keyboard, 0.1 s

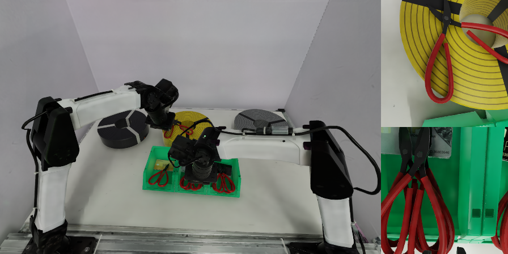R 37 567 375, -1 96 29, 100 4 -8, 17. L -101 497 578, 10 89 44, 97 2 -26, 31. Camera 662, 1 65 76, 100 -1 0

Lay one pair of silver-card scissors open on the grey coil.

R> f1 x1 L> d1 r1 s1 x1
